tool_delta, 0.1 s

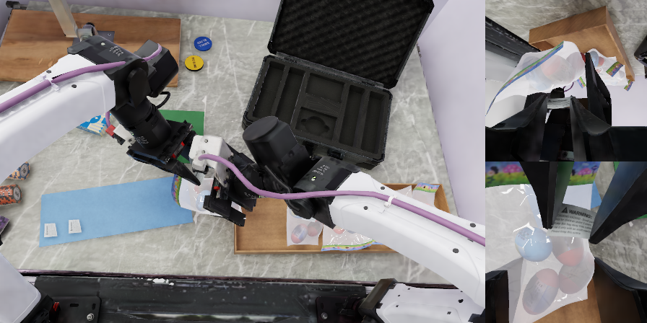R 7 605 200, -74 66 11, 16 1 99, 68. L -34 557 224, 43 87 -25, 49 2 87, 25. Camera 707, 8 91 41, 100 -9 0

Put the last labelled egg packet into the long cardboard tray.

R500500500500500500493 L493498500500498501495
